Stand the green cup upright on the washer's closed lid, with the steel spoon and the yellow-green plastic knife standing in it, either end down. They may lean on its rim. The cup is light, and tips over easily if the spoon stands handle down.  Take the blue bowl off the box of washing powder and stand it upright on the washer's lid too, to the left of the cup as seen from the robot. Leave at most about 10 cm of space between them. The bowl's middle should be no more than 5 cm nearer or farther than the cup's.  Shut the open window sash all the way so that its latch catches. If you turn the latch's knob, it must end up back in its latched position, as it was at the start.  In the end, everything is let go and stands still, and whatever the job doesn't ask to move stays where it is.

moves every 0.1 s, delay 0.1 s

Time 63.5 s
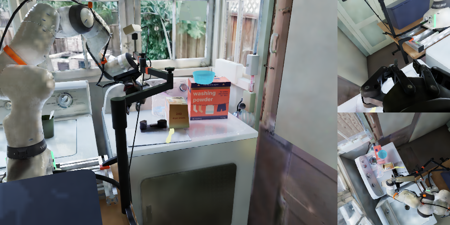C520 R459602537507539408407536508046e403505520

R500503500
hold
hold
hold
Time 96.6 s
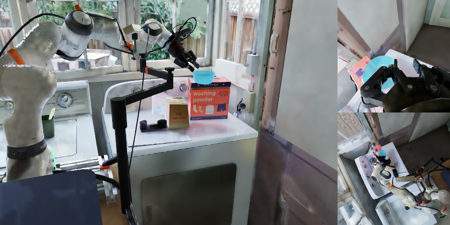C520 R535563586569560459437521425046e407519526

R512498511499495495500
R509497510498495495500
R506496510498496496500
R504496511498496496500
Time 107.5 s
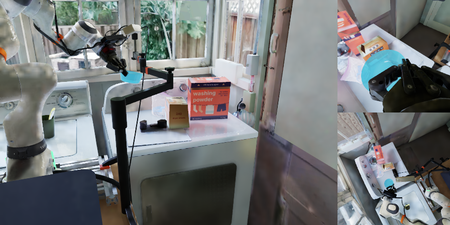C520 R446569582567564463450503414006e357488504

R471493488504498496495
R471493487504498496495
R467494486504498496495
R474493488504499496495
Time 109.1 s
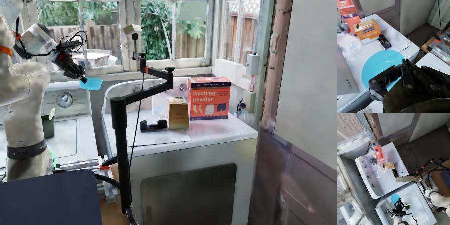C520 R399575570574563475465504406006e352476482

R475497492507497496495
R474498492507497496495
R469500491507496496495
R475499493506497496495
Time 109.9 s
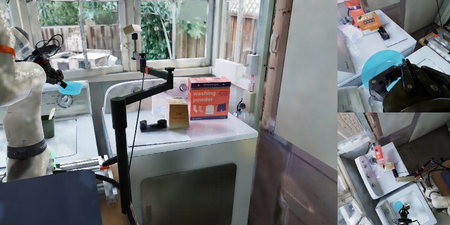C520 R376580563577562485475507403006e351474476

R474501493507497497495
R473502492507497497495
R468504490507497497495
R475502493506498497495
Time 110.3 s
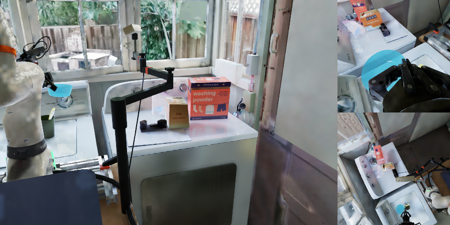C520 R366582560578562491482509402006e350475473

R474504491506498497495
R472506491507498497495
R468508489507498497495
R475506492507499497495
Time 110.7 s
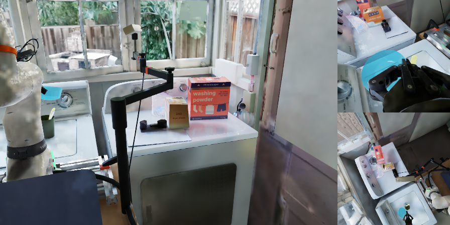C520 R355584555579561497488510401006e347475471

R474508492507498497495
R474510491507498497495
R470513489508497497495
R476511493508498497495
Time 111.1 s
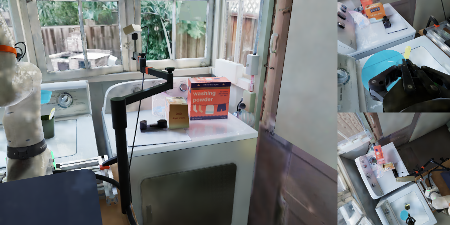C520 R345588550579561502494512401006e344476469

R476514492508498497495
R476518492508497497495
R472521490508496498495
R478518494508497498495
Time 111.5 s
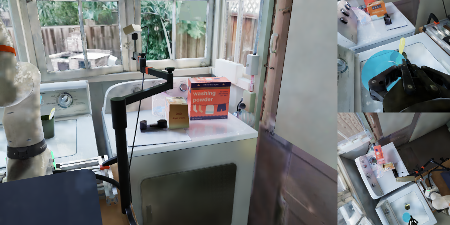C520 R336592544580559508500513401006e340478466

R481521491509497498495
R483525489509496499495
R483529485509495499495
R488525489508497499495
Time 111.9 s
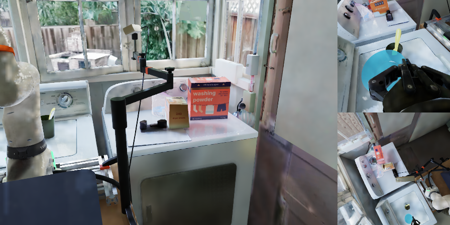C520 R328598537580558514507515401006e335480462

R494527487508497499495
R498531487508497500495
R501535484508496501495
R503530488507497501495
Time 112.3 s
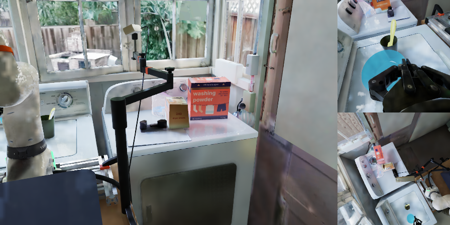C520 R325607530579557521513517402006e332483459

R503530493507498500495
R503529500507500501495
R503528505507500501495
R503525507506501501495
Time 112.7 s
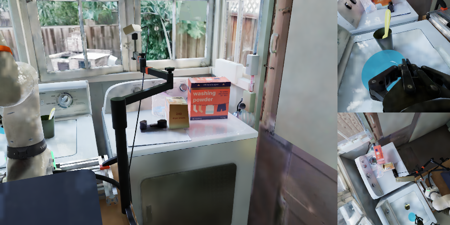C520 R324615524578557525518518403006e328485456

R503522508506501501495
R503519509506501501495
R503516509506502501495
R503514509506502501495
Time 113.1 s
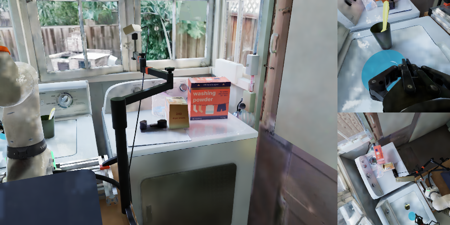C520 R324621523578556527520519404006e325488455

R503512510506502501495
R503511511505502501495
R503510511505503502495
R503509512505503502495
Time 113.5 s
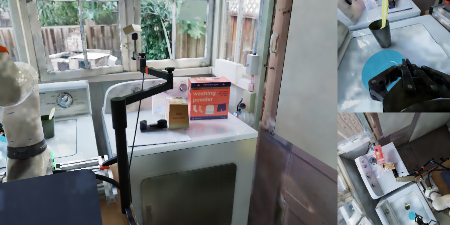C520 R325624523578556528521519404006e323490454

R502509512505503502495
R502507512505503501495
R502506511505503501495
R502505512505503501495
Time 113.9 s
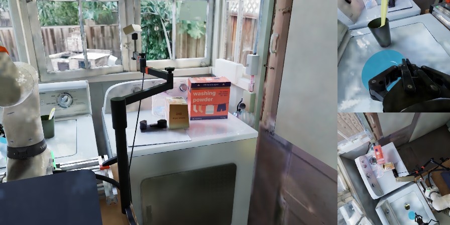C520 R325625523578556528521519404006e322491454

R501504512505503502495
R501503513505503502495
R501503512505503502495
R501502512505503501495
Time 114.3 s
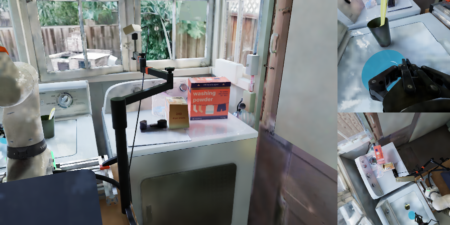C520 R325625523578556528520520404006e322491454

R501501510504502500495
R500500506
R499500503
hold
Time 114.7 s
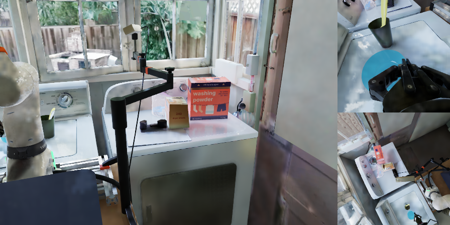C520 R325626526578556528518523404006e321492455

hold
R500499498
R501499498
R501499498
R501499498
R501499498
R501499498
R501499499
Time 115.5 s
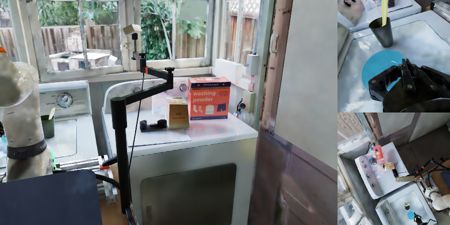C520 R325626526578555529518524405006e320493455

R502499499
R502499499
R502499499
hold
hold
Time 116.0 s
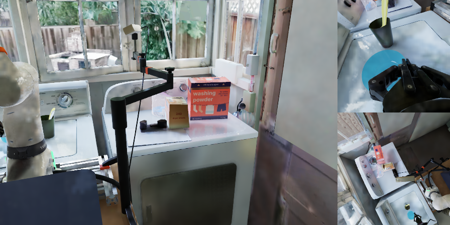C520 R325626526578555529518524405006e320493454

hold
hold
R500499499499500501525
R500499499499500501525
R500499499499500501523
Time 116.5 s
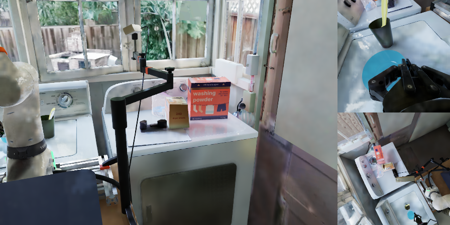C520 R325626526578555529518524405012e320493454

R500500499499499500514
R500500499499499500505
hold
hold
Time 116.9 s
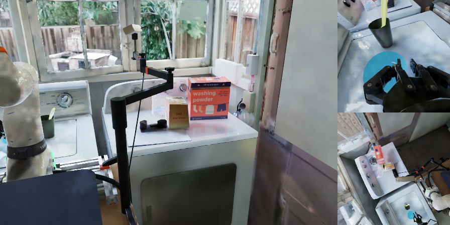C520 R325626525578555529518524405031e321492454

hold
hold
hold
hold
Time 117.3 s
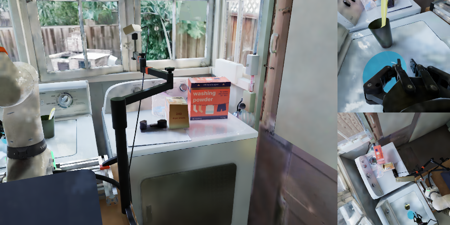C520 R325626525578556528518523404031e321492454

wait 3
R500484497
R501467493
R502468493
R502473494
R503483497
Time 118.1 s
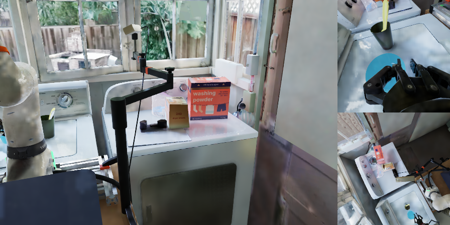C520 R325621524577556529519523404031e324489454

R505490500
R505493502
R504494502502500498500
R502495502
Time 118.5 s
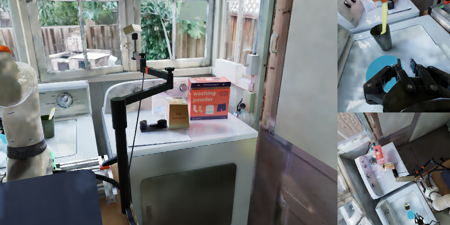C520 R325619523577557528519522404031e327486454

R501496501
R500497500
hold
hold
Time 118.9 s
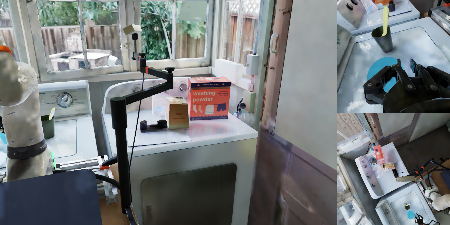C520 R326618524578556529519523405031e327486454

hold
hold
hold
hold
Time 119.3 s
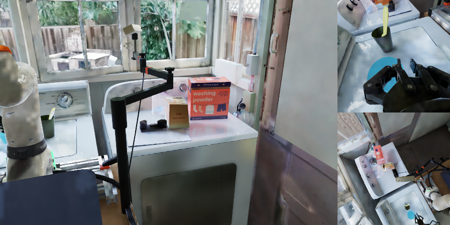C520 R326618524578556529519523405031e327486454

R498492512502499504470
R497483523505497509470
R495479534505497512473
R494480538504497514483
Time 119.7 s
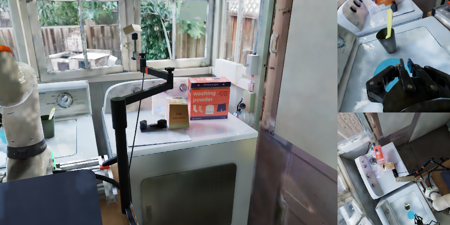C520 R325614528576556533520528406013e329484455

R493484538502497515492
R493486539502496514500
R492487540503496514500
R492487542503496514500
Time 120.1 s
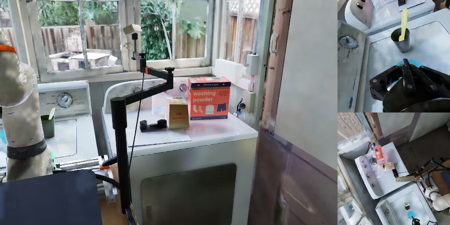C520 R324607541568563538519535408000e337479459

R493492530502497511500
R494491531502497511500
R493490534503496511500
R492487540503496512500
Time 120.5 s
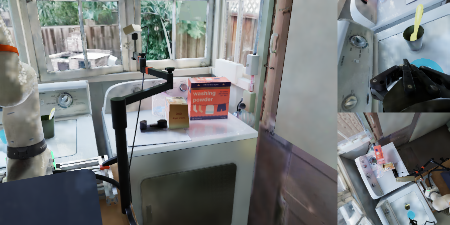C520 R323603552560568543518540410000e343476462

R493491531502497510500
R493488533502496511500
R491485537503495511500
R490482543504495513500
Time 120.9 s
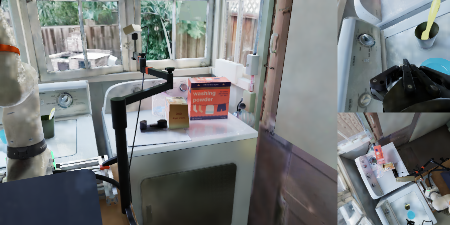C520 R322600561553571546517545412000e347474465

R491485535503496510500
R492483537504496511500
R490481539505495511500
R490479545506494512500
